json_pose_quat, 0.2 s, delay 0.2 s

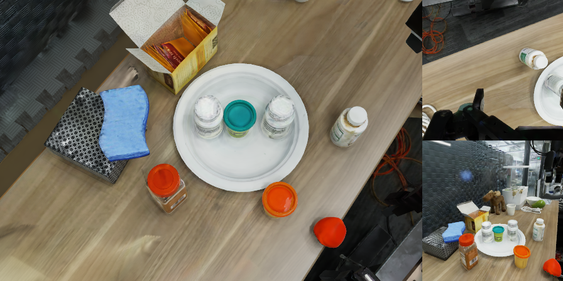R 396 -63 231, -4 12 -99, 16 98 11, 83. Camera 361 354 736, 23 -23 -95, -69 -72 0
{"arm": {"position": [0.396, -0.063, 0.231], "rotation": [0.026, -0.078, -0.995, -0.058], "gripper": 0.083}}

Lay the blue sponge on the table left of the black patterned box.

{"arm": {"position": [0.428, -0.017, 0.224], "rotation": [0.024, -0.115, -0.992, -0.050]}}
